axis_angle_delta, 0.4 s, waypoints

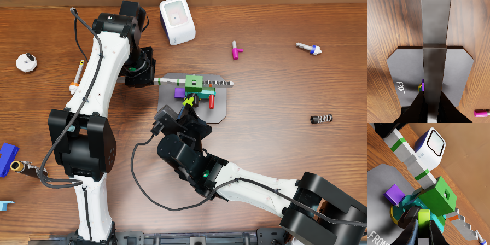R 335 28 135, 94 1 -34, 27 -62 73, 10. L 428 127 121, -1 -24 -97, 100 -7 1, 10. Camera 49 44 896, 31 -1 -95, -2 -100 0

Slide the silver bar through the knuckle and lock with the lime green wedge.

right position: 0.0 0.0 0.0; gripper: 0.0
left position: -0.1 -1.5 -0.2; rotation: -0.58 0.78 -0.24 0.4; gripper: 0.0
